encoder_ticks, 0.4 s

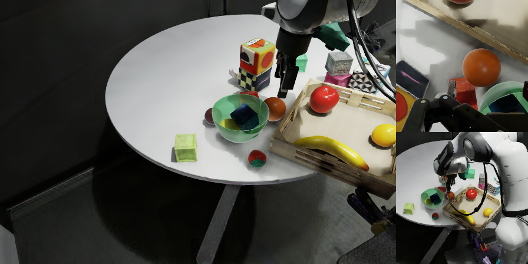R joints 15 27 -6 -120 15 152 -59, 588 104 114, 5 8 -100, -84 54 0, 88. Camera 137 531 561, 65 -26 -71, -44 -90 -8
2220,2360,1984,681,2216,3775,1380,88

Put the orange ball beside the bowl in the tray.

2201,2415,2010,707,2234,3811,1364,88
